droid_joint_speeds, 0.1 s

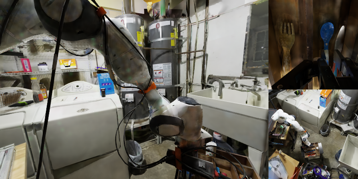R joints -23 63 -7 -90 30 156 -67, 590 -330 -199, 14 4 -99, -26 96 0, 19. Camera 180 -468 244, 68 71 -17, 71 -70 -6

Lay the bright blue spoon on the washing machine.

[-0.01, 0.04, 0.02, 0.03, 0.01, 0.03, -0.02, 0.77]
